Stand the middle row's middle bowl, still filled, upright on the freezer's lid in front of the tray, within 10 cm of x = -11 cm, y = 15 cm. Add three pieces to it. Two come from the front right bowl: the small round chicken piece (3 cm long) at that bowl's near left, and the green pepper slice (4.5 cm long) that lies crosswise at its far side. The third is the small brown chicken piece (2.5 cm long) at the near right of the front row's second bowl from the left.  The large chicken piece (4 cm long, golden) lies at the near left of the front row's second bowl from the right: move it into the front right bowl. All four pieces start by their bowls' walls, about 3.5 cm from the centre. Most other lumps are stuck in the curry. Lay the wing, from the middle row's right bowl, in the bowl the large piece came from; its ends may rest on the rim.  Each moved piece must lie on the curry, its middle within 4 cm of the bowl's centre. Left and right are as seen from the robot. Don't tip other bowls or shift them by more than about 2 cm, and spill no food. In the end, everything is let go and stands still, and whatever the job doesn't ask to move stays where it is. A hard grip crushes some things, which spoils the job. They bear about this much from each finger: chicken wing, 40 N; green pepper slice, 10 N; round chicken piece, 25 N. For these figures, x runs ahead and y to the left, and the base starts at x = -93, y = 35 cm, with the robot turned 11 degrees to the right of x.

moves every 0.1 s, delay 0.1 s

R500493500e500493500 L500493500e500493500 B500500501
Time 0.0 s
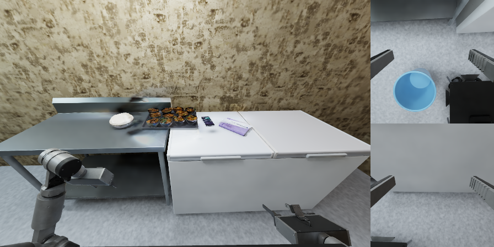C531 R598645318497564577600500504092e616622195 L403643338501596530600499499092e395626280 E500532

R501487500e499486500 L501484502e500486501
R501483500e499483500 L502481502e500482501
R500483500e500482500 L501482501e500483500
R500483500e500482500 L501482501e500482500
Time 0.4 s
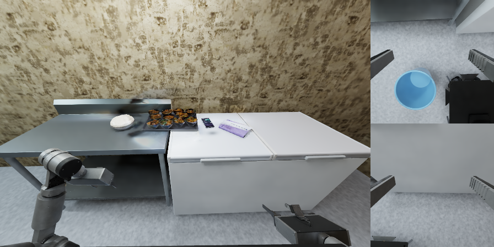C531 R603641316497564577600500503092e620619193 L408639337501596529600499498092e399623279 E500532

R501483500e500482500 L501481501e500482500
R501483500e500483500 L501481500e500482501
R500483500e499483500 L501481500e500482500
R500483500e499482500 L501482501e500482500
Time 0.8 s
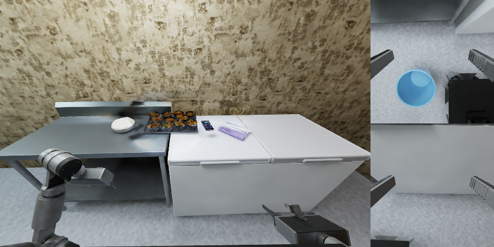C531 R599644315497564577600500503092e616621192 L404642336501596529600499498092e395626279 E500532

R501482500e500482500 L501482501e500482500
R501483500e500483500 L501481501e500482501
R501483500e500482500 L501481501e500482501
R501483500e500482500 L501481501e500482500
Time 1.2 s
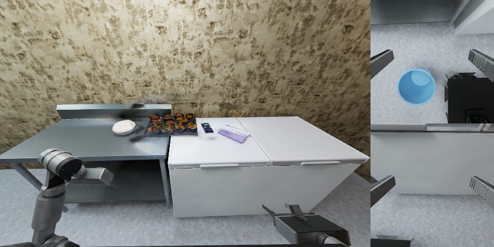C531 R596645316497564577600500504092e615622193 L401643336501596530600499499092e393627278 E500532

R500483500e499482500 L501481501e500482501
R500482500e499483500 L501481501e500482500
R501482500e500483500 L501482501e500482500
R501483500e500482500 L501482501e500482500
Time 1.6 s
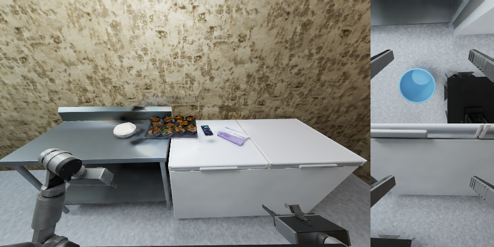C531 R597645317496564577600500504092e616623194 L402643336501596530600499499092e394627278 E500532

R500489500e500488499 L501488501e500488500
R500496500e500496500 L500495501e500495501
Re499498499 Le500499500
Re499498499 Le501499500
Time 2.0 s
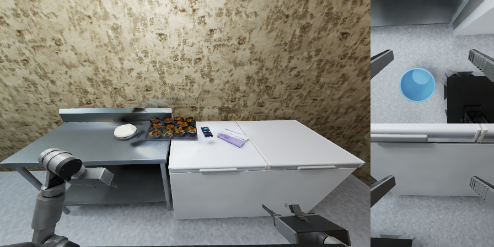C531 R600642315497564577600500504092e619620192 L405640335501596530600499499092e397624278 E500532

Re500498499 Le501499500
Re500498499 Le500499500
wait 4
B504500495
B508500489
B512500484
B514500482
B515501481
B515501481
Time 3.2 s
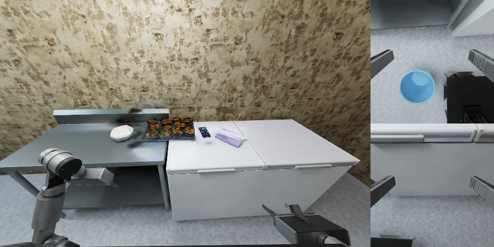C532 R598644318497564577600500503092e616622194 L403642339501596530600499498092e395626281 E500532

B515501480
B515501480
B515501480
B515501480
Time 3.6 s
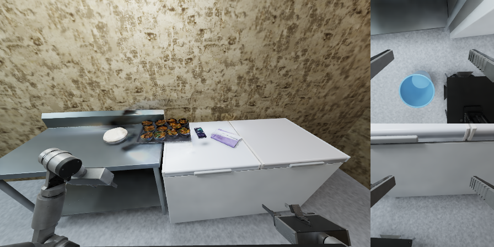C531 R597645315497564577600500503092e615623192 L402643336501596530600499498092e394627278 E500532

B515501480
B515501480
B515500481
B515500481
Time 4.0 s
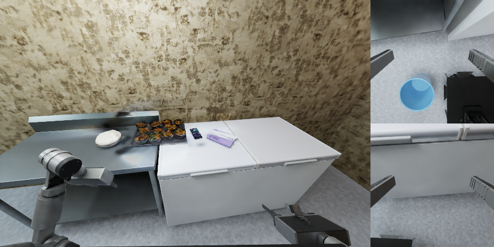C531 R595644316499564577600500502092e611622192 L401642340502596530600499497092e391626283 E500532

B515500480
B515500480
B514500480
B514500480
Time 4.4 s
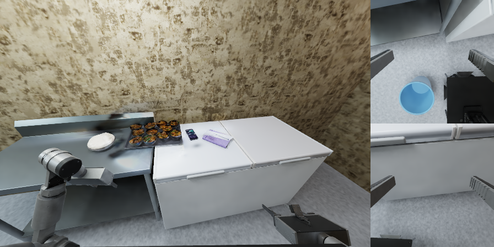C531 R597645317498564577600500503092e615623194 L403643340502596530600499498092e394627282 E500532

B514500480
B515500481
B515500481
B515500480
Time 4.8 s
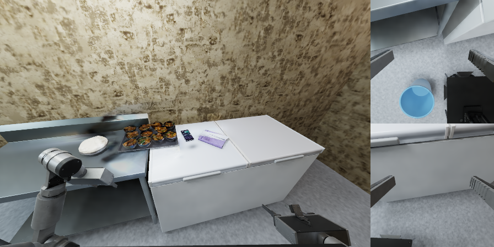C532 R596647316498564577600500503092e614625192 L402645338502596530600499498092e393629280 E500532

B515500480
B515501480
B515501480
B515500480
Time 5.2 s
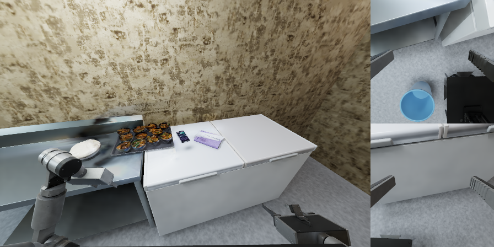C531 R597645317498564577600500502092e614623194 L403643340502596530600499497092e394627282 E500532

B515500481
B515500481
B515500480
B515500480
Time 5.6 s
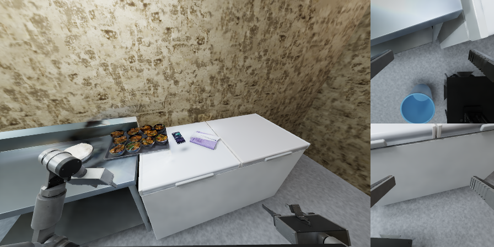C531 R596644318498564577600500503092e614622194 L402642340502596530600499498092e393626282 E500532

B515500480
B515500480
B515500480
B515500480
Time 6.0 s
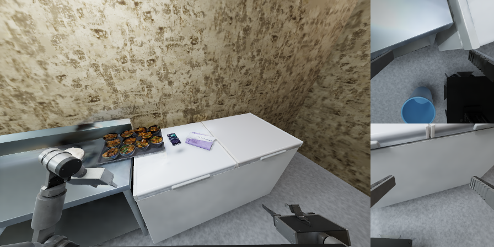C531 R595643320497564577600500504092e614621197 L400641340501596530600499499092e392625282 E500532

B515500480
B515501481
B515501481
B515501481
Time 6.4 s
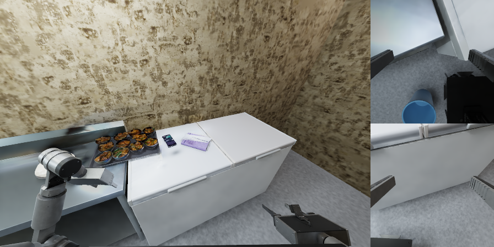C532 R598648318497564577600500504092e616625195 L403645338501596530600499499092e395630280 E500532

B515500480
B515500480
B515500480
B515500480
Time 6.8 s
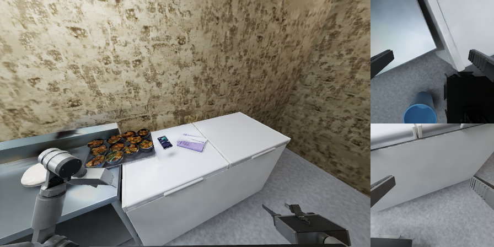C531 R597644316497564577600500503092e615622193 L403642337501596530600499498092e394626280 E500532

B515500480
B515500480
B514500480
B515501481
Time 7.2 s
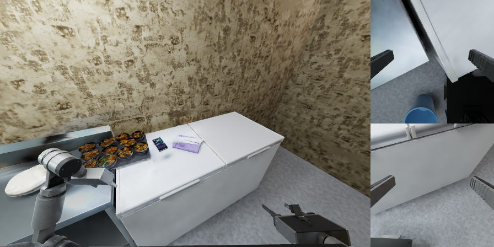C531 R598644319497564577600500503092e616622196 L403641340501596530600499498092e395626282 E500532

B515501481
B515501481
B515500480
B515500480
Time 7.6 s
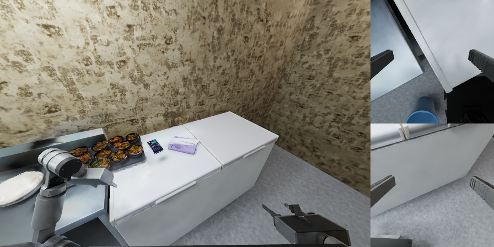C531 R596644316497564577600500504092e615622193 L402642336501596530600499499092e393626278 E500532

B515500480
B515500480
B515501480
B515501480
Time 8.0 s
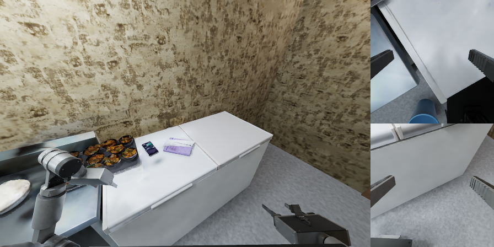C531 R598642317497564577600500503092e616620194 L403640338501596530600499498092e395624280 E500532

B515501480
B515500480
B515500481
B515500481
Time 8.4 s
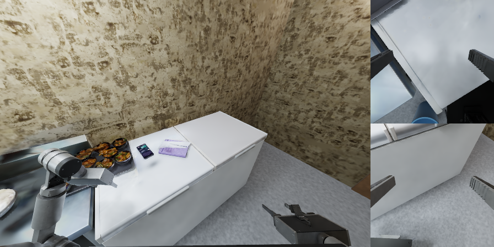C531 R597648317497564577600500503092e615626194 L402646339501596530600499498092e394630281 E500532

B515500481
B515501480
B515501480
B515501480
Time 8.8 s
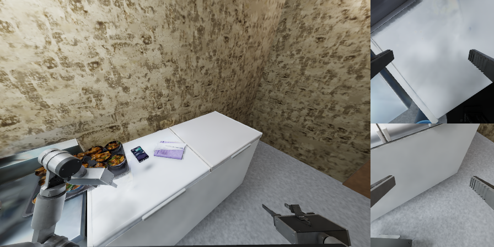C531 R598646319497564577600500504092e617624196 L403644338501596530600499499092e395628280 E500532

B515500480
B515500480
B515500480
B515501481
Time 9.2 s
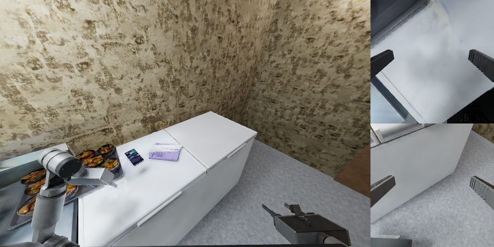C532 R596647315498564577600500502092e613625192 L402645339502596530600499497092e393629281 E500532

B515501480
B515501480
B515500480
B515500480
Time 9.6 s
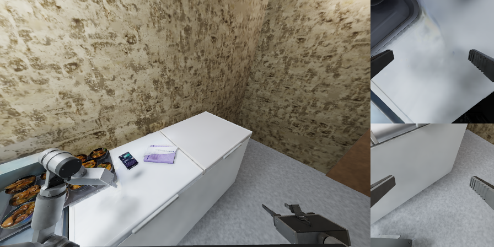C531 R600645315497564577600500504092e618623192 L405643336501596530600499499092e397627278 E500532

B515500481
B515501481
B515501480
B515501480
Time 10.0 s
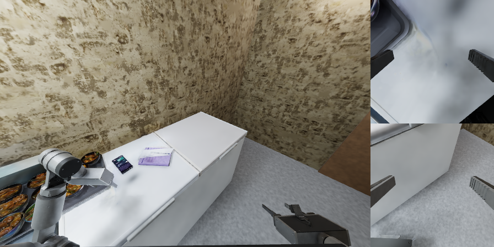C531 R597646320498564577600500503092e614624197 L402644342502596530600499498092e394628284 E500532

B515501480
B515501480
B511500486
B507500492
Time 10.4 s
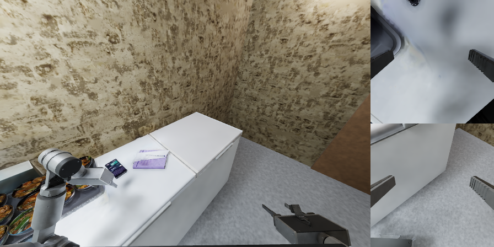C531 R597645318497564577600500504092e615623195 L402643338501596530600499499092e394627280 E500532

hold
hold
hold
hold
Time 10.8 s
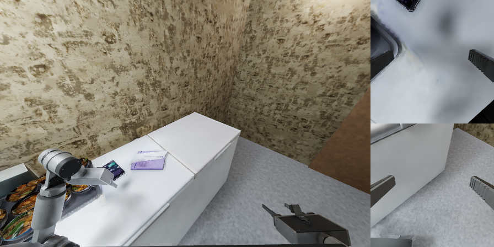C531 R597644316497564577600500504092e615622193 L402642336501596530600499499092e394626279 E500532

L495498499500498500500
L489496498500496500500
L475492496500491500500
L463489494501486501500
L453486492501483501500
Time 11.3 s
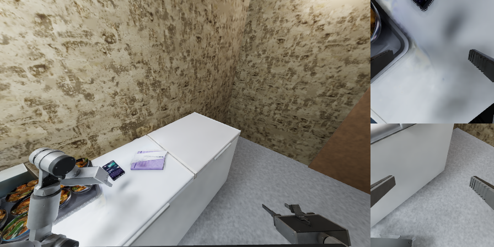C531 R597644316497564577600500504092e615622193 L394640335498595530600499509092e391625279 E500532

L446484491501480501500
L444483491501479501500
L444483490501479501500
L443483490501479501500
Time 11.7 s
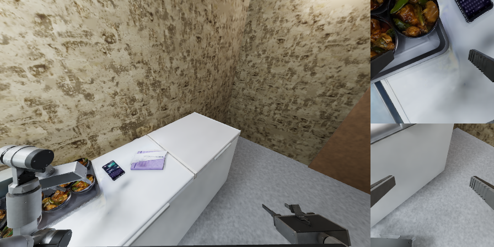C531 R597644316497564577600500504092e615622193 L371633331488595529592500538092e383621280 E500532

L443483491501480501500
L451485492501482501500
L458487493501484501500
L472491495501490500500e482491497
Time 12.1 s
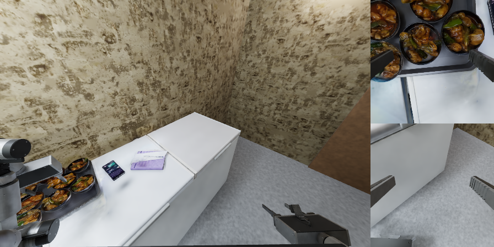C531 R597644316497564577600500504092e615622193 L348627326479594525578501563092e374616281 E500532

L484494497501494500500e487494496
L492497499
L498499500
hold
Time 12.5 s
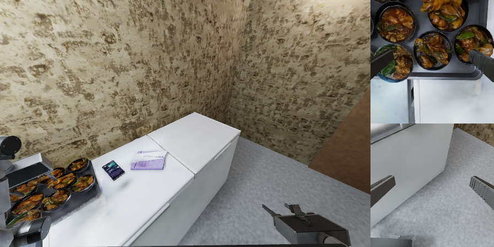C531 R597644316497564577600500504092e615622193 L342625325476594524572500569092e369614280 E500532

hold
L497503500498503501460
L494506500496505501460
L488515501491511501460
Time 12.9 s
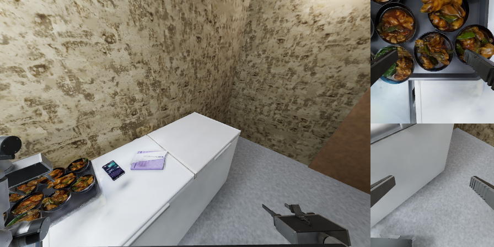C531 R597644316497564577600500504092e615622193 L341625326476594523574502568075e368614279 E500532

L483522501487517502460
L478527500484520503461
L474531501482523504474
L476528501484521504487
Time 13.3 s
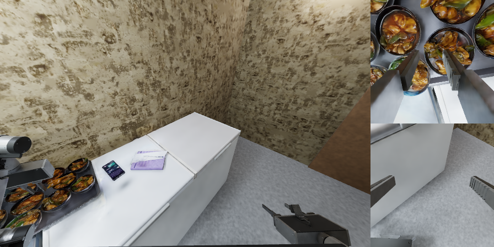C531 R597644316497564577600500504092e615622193 L333636326478597509589517543024e361611275 E500532

L480524500485518503500
L486516500490512502500
L491509500495506501500
L496504500498503501500
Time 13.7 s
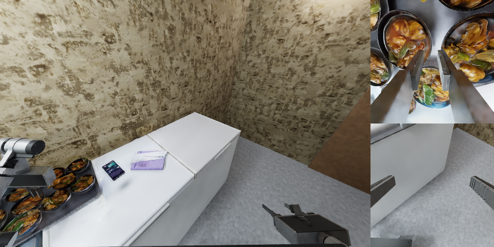C531 R597644316497564577600500504092e615622193 L325645326475597496595526517017e355608272 E500532

hold
hold
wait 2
L498506500
L497512499
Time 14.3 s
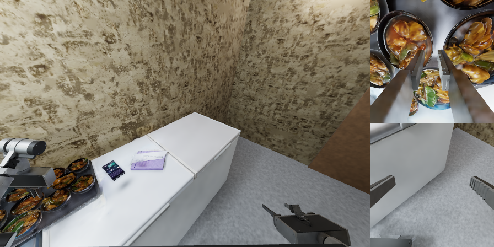C531 R597644316497564577600500504092e615622193 L325646326474596496595526515017e354607272 E500532

L495517498
L494520498
L496516499
L497512499
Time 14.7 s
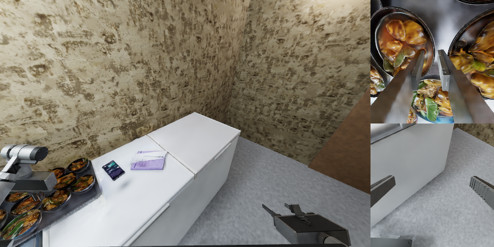C531 R597644316497564577600500504092e615622193 L322653326474596496595527515016e354610269 E500532

L498506499499500500484
L500501500499500500484
L500499500500500500494
hold
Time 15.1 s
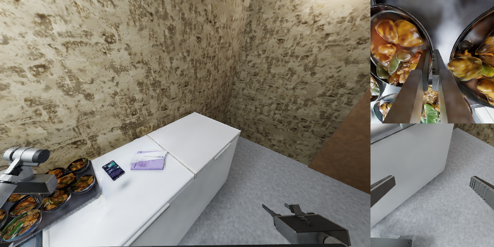C531 R597644316497564577600500504092e615622193 L322656325474596495595527515004e355610268 E500532

hold
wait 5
L500496500
L500491500
L500480501
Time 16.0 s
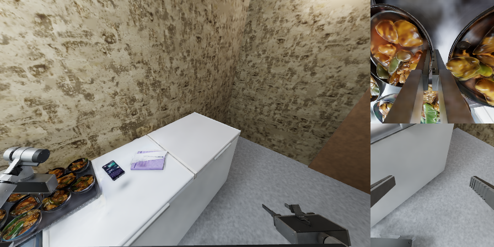C531 R597644316497564577600500504092e615622193 L322655325474596495595526515003e355610269 E500532

L500471501
L500465501
L500461500
L511466499500501500497
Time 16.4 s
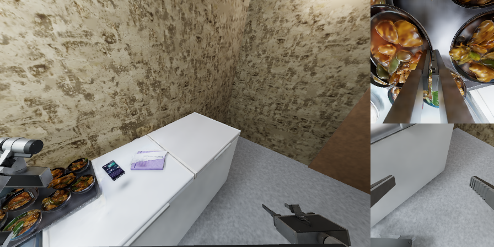C531 R597644316497564577600500504092e615622193 L322643325474597495595526515003e353606273 E500532

L523473498501502500497
L537487496501503500497
L547499494500504500497
L551503493499505499497
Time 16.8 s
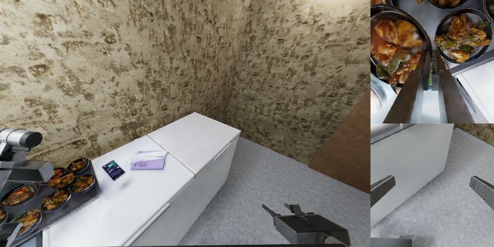C531 R597644316497564577600500504092e615622193 L334633324474596497596527512003e356605277 E500532

L551503493500505499497
L552503494500505500497
L551503493500504500497e523511509
L551502494500504500497e523509509
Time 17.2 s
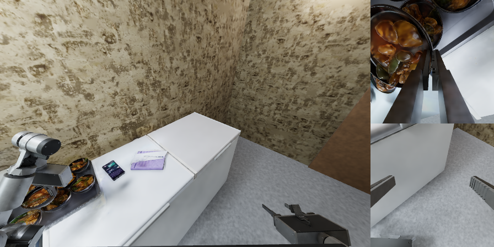C531 R597644316497564577600500504092e615622193 L357635322474597499596526505003e367612281 E500532

L551502493499505500497
L552502493500505500497
L552502494500505500497
L550502493499506500497
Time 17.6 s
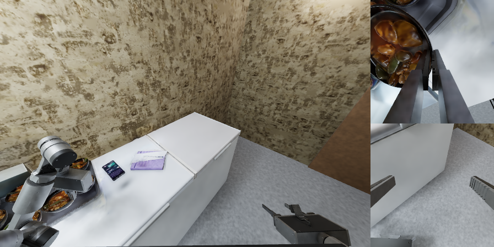C531 R597644316497564577600500504092e615622193 L380636319474597500597526500003e377615285 E500532

L550502493500505500497
L547506494500505500497
L545510495500506500497
L529522496500503500497e499501499
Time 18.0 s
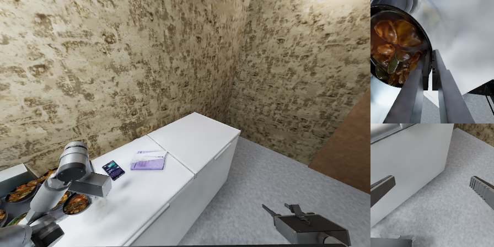C531 R597644316497564577600500504092e615622193 L401638317474596502596526492003e382614290 E500532

L514533498e478499492
L504532498
L500527499
L499519499
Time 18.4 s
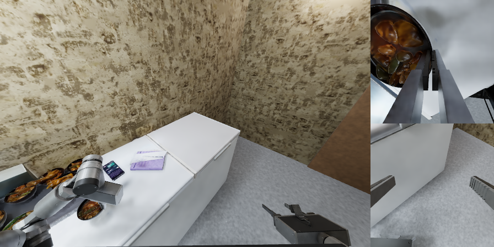C531 R597644316497564577600500504092e615622193 L407651316474597503596526491003e379615287 E500532

L499513500e490498496
L499509500e491497498
L499507500
L500504500
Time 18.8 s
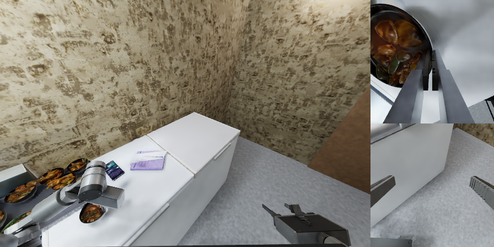C531 R597644316497564577600500504092e615622193 L407656316474597503596526491003e376616285 E500532

hold
hold
hold
L500499500500500500514
